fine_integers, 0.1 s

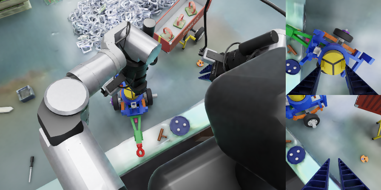R 313 -224 152, 40 41 -82, 71 -70 0, 21. L 390 40 145, -4 17 -98, 98 18 -1, 54. Camera 92 151 918, 31 -17 -94, -48 -88 0
31267,-22417,15230,-25793,-10772,-8141,2139,38952,3983,14480,-19231,-22969,-1602,5403

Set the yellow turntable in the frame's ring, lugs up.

31283,-22435,15234,-25788,-10765,-8153,2083,38973,3895,13898,-19238,-22979,-1615,1266
